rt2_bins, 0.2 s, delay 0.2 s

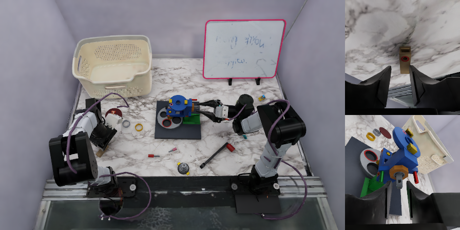R 324 -80 133, 10 99 0, 73 -7 68, 29. L 184 370 37, 4 1 -100, -52 -85 -3, 36. Camera -168 55 940, 49 -1 -87, -1 -100 1

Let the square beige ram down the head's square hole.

0 128 128 128 128 127 128 173 128 128 128 128 128 128 155
